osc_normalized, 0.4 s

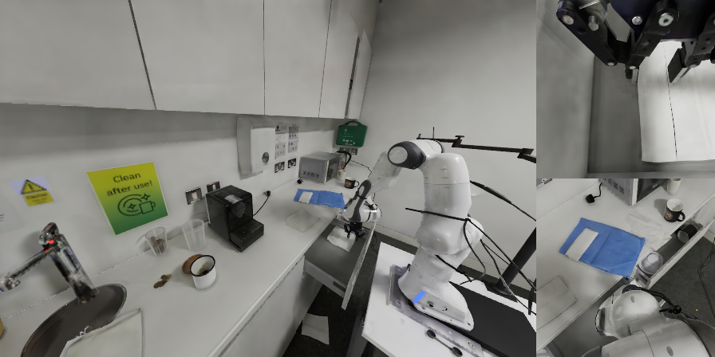R 316 -229 -156, -1 0 -100, 100 -4 -1, 40. Camera 220 784 605, 61 -71 -35, -76 -65 0

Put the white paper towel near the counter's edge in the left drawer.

[0.000, 0.003, 0.002, -0.001, -0.001, -0.005, 0.10]
